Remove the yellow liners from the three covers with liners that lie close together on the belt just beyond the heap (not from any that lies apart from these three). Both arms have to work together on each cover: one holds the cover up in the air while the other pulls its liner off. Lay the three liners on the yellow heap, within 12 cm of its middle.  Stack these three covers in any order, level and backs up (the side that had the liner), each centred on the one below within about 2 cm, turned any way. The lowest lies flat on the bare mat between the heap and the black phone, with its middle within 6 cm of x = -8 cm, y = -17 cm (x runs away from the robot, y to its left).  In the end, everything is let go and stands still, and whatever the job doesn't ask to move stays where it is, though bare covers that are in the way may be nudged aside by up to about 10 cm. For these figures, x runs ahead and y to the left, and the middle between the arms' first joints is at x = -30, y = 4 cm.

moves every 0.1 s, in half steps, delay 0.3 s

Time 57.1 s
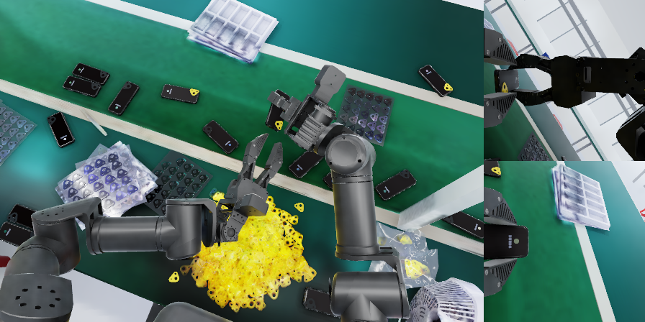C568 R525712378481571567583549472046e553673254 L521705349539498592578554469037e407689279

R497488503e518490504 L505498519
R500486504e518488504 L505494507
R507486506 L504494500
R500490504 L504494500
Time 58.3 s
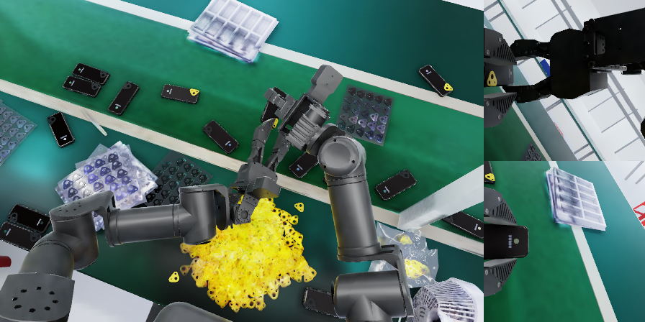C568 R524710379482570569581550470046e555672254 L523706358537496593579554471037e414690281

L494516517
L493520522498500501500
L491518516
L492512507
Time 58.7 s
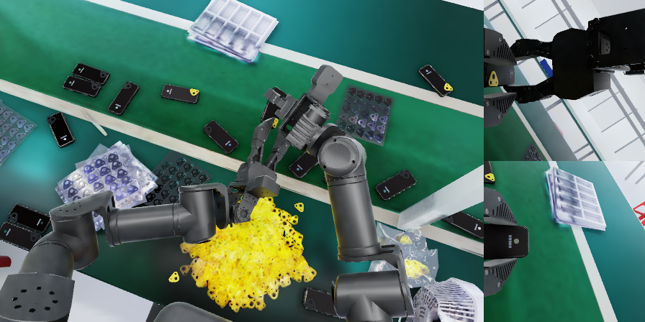C568 R524710379482570569581550470046e555672254 L523707359537496593579554471037e414690281

L494508502
L496508501
L496508501
L496508501
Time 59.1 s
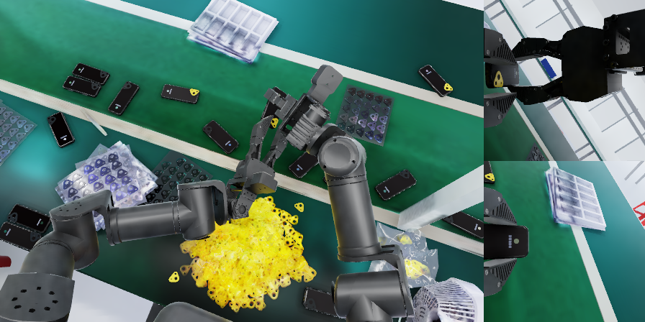C568 R524710379482570569581550470046e555672254 L522709361537496593579554470037e414690282

L496508501
L496508501
L496508501
L496506501
L498506501
L498506501
L498504501
L498504501
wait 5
L500500500500500500494
L500500500500500500494
L499500498500500500488
R496498501 L499500498500500500488
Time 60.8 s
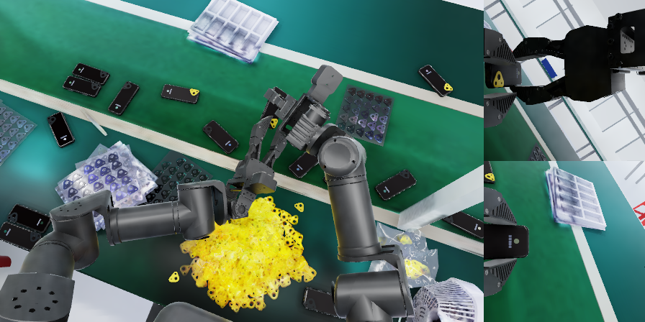C568 R524710378482570569581550470046e555672254 L522709361537497593579554470036e414690281

R496498501 L500500500500500500488
L500500500500500500488
L500500500500500500488
L500498500500500500488
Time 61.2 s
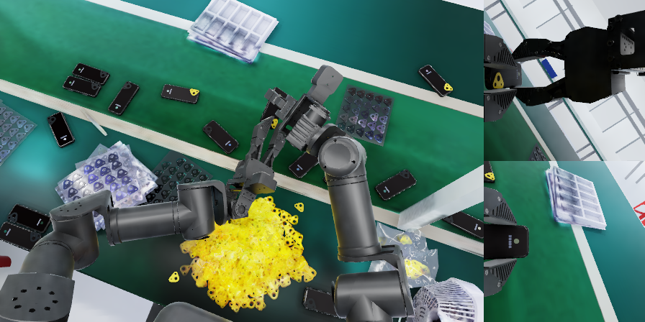C568 R524711378482570569581550470046e555672254 L522710361537497593579554471024e414690281

L500498500500500500489
L500498500500500500494
L500498500500500500494
L500498500500500500494
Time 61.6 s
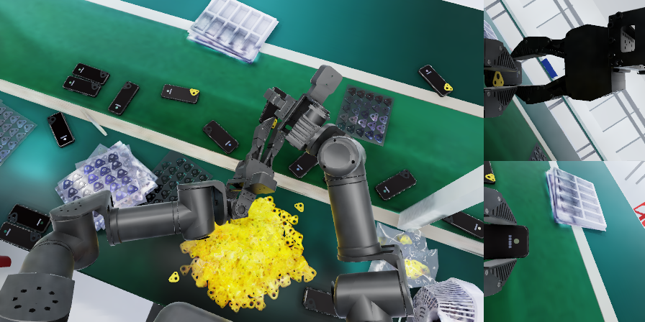C568 R524710379481570569581550470046e555672254 L522710361537497593579554470020e414690281

L500498500500500500504
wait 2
L501492491
L502486482
L496490461489506498500
Re524488502 L489492442477514496500
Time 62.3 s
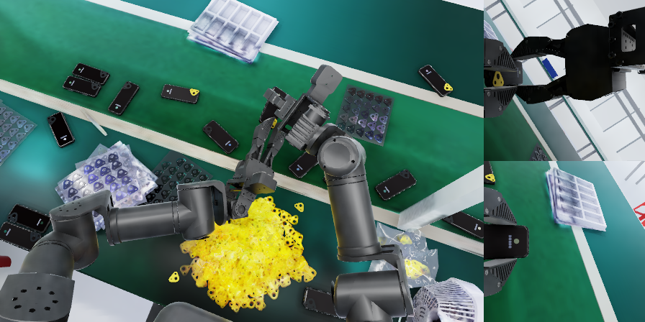C568 R524710379481570569581550471046e556672254 L521709361537497593578555471020e412690281

R501500485497496497490e533486498 L482498417467520493500
R509500473494494489490 L478504395460522491500
R506488447489490489490 L479510380460524489500e422490457
R507482423484486485490 L480510377462522489500e426490451
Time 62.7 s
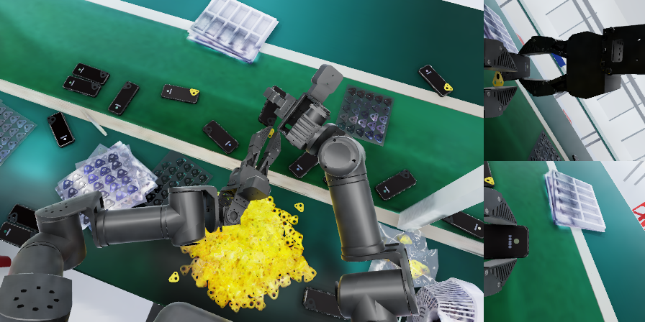C568 R525710378482571568582549470046e558671254 L518711350544512589576548456020e403688279

R515474396481484477490e552494480 L475518377460520491500
R515470379479480474490e558490478 L477514376460522491500
R517468374479478472490 L479512380462522491500
R514468373479480472490 L478514384462522491500e442466464
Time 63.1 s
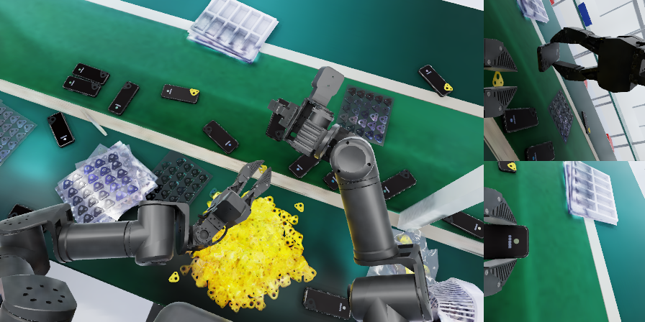C568 R528706362487580558589535472046e565671251 L513716325558535574569527433020e388683272

R512468372483480472490 L484524412472516493500e460480466
R508474367486480473490e625400468 L488532440481510494500
R525488362491482471490 L495530470490504497500
R529498361497482474490 L498526494
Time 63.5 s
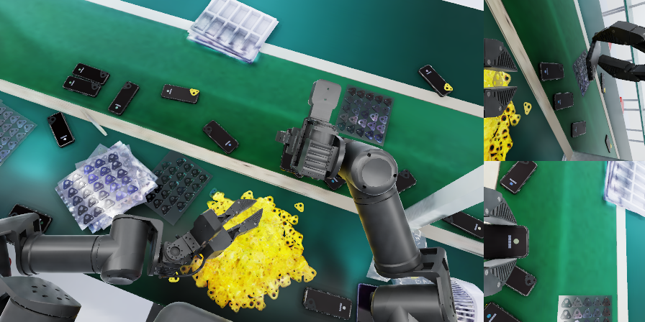C568 R531698337496589546598513482046e577666246 L508722303569549553559504419020e377677267

R523524357498482484490e584454417 L504508500501500497516
R526538358501482491490e575472397 L506498500501500497516
R530556358499482498490 L502484499501500497513
R528566359499482503490 L499472496501500497505
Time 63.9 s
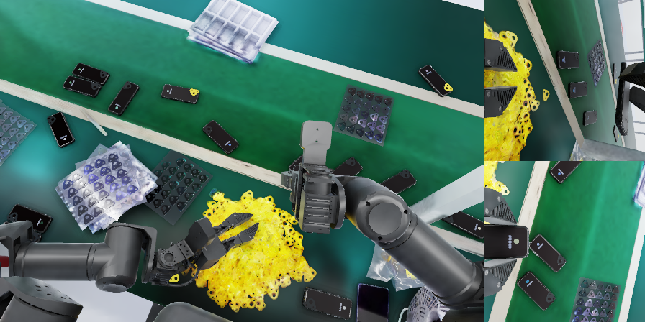C568 R536695311506588546600496495046e597653234 L507728299571551549557500418022e375676265

R531572360497482503490 L491444493
R528574359496480506490 L485424489
R531576360494480507490 L482414498
R533578360494482507490 L479414508e471446509
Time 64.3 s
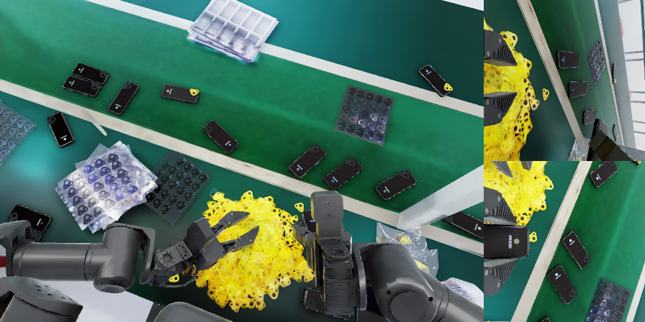C568 R542705287500585552599495510046e609646207 L505724298570551549557500418035e373673265

R525578379492488507490 L486432514e479458506
R516578396490492508490 L493454511
R504562437490498508490 L498478505
R500550460489504506490 L502484506
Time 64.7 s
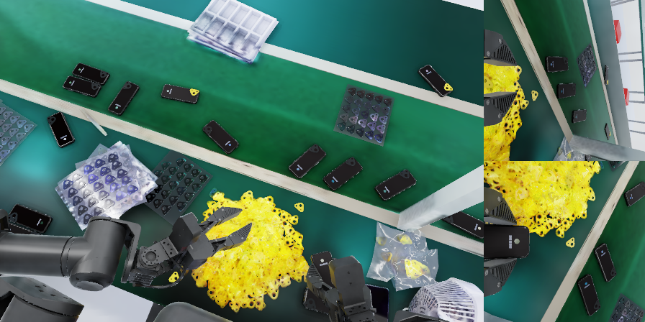C568 R548717265489584554597496525046e612633180 L501710298571551549557500418035e368664267

R494526483495504504490 L505490502
R493516481493504505490 L505490502
R493508486493504505490 L505490502
R495508487496504506490 L505488502
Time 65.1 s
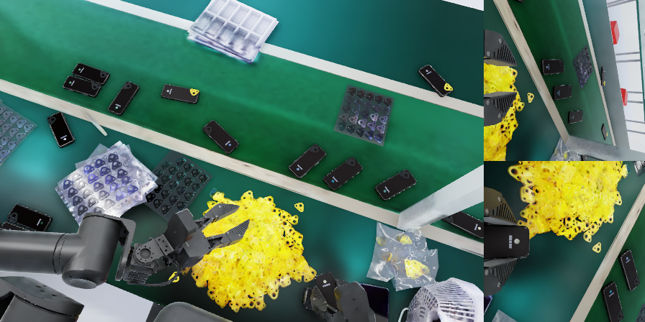C568 R550726259487584552596498528046e611628174 L500708298571551549557500418035e367662268

R496506491498504505490 L505490502
R496508484495504504490 L503494501
R496504491
R498502494
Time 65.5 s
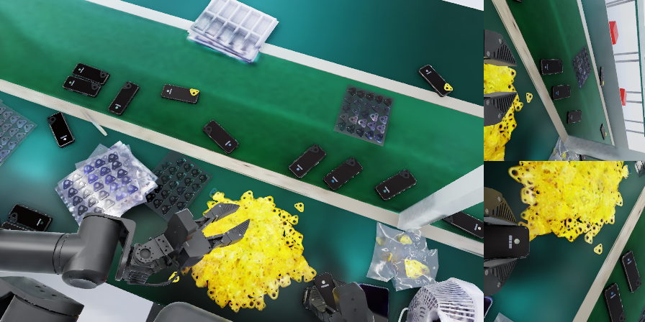C568 R549726258486585552596499527046e611628174 L500707298571550549557500418035e367662268

hold
hold
hold
hold
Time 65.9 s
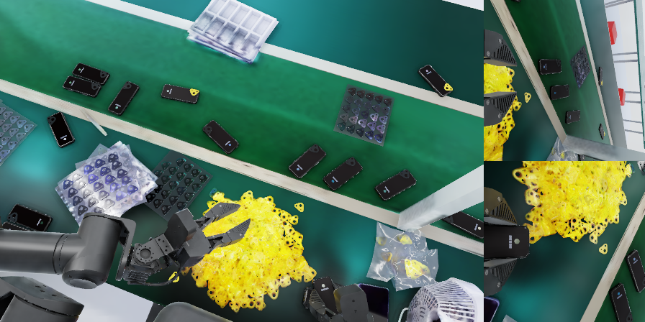C568 R549727257486585551597500526046e611628174 L500707298571550549557500418035e367662268

hold
R500512500
R500524500
R499530498
R499528498
R500516500498500501519
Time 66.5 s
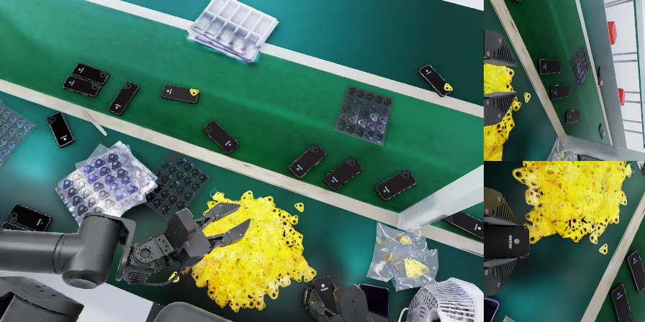C568 R549729257486585551596500526046e611629174 L500707298571550550557500418035e367662268

R500506500498500501519
R501500502500500500517
R501500502500500500508
hold
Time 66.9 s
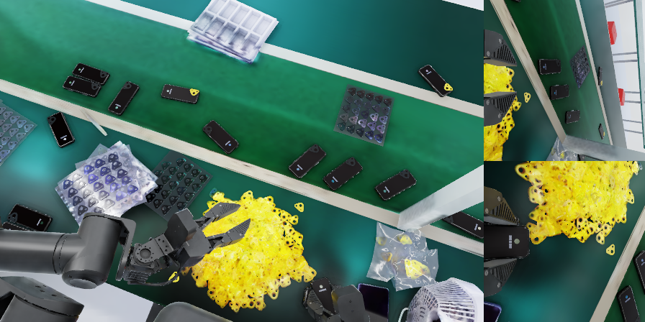C568 R549732257486585550597501526057e611631175 L500707298571550550557500418035e367662268

hold
hold
hold
hold
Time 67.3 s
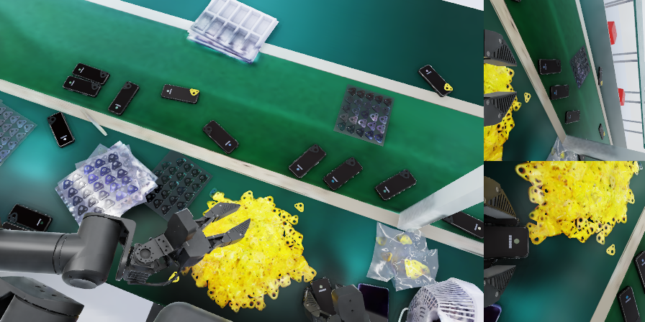C568 R549732257486585550597501526064e611631175 L500707298571550550557500418035e367662268

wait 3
R500488500
R500476500
R498446511
R495424521
R495412538
R495412543
R497434537506498498500
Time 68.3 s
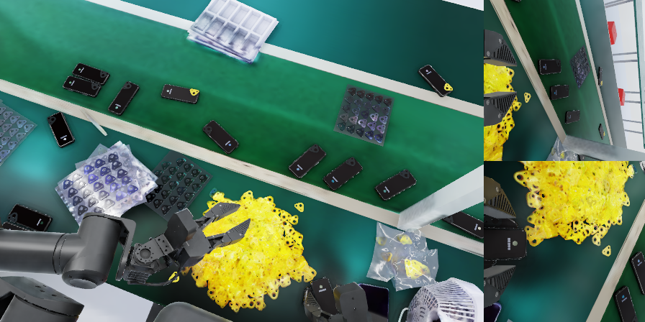C568 R548723258485586548597502526064e611628174 L500707298571550550557500418035e367662268

R498456529506498498500
R500480511
R500492506
hold
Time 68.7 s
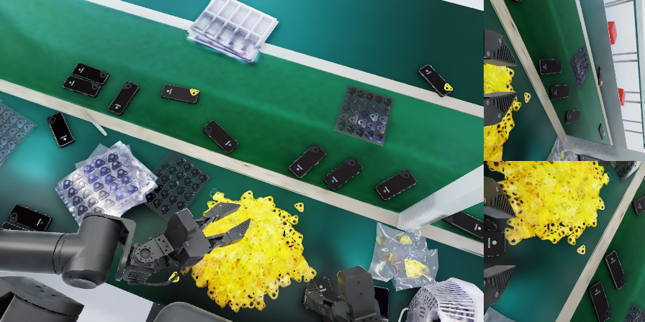C568 R547711264485586549596501526064e611627175 L500707298571550550557500418035e367662268

hold
hold
hold
hold
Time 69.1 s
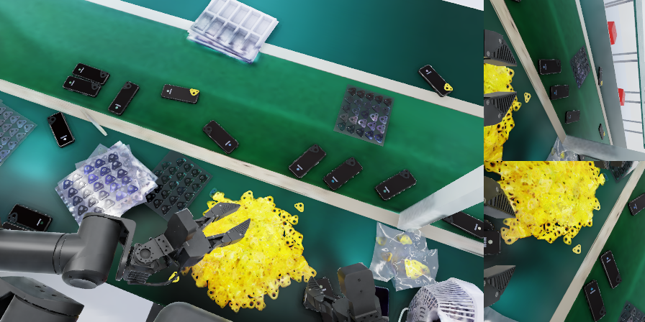C568 R547710264486585550596501526064e611627176 L500707298571550550557500418035e367662268

hold
hold
hold
hold
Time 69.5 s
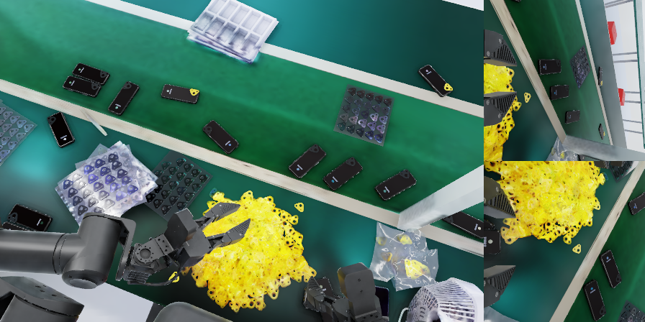C568 R547710264486585550596501526064e611627176 L500707298571550550557500418035e367662268

hold
hold
hold
hold
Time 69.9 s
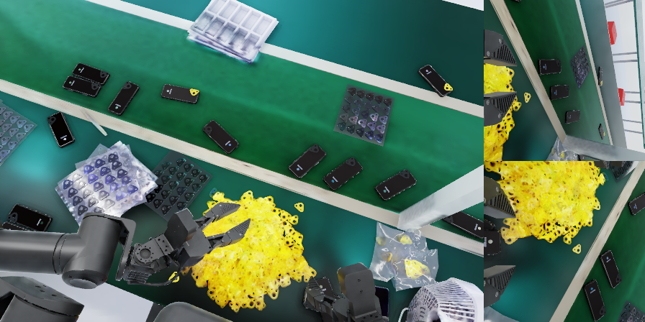C568 R547710264486585550596501526064e611627176 L500707298571550550557500418035e367662268

done
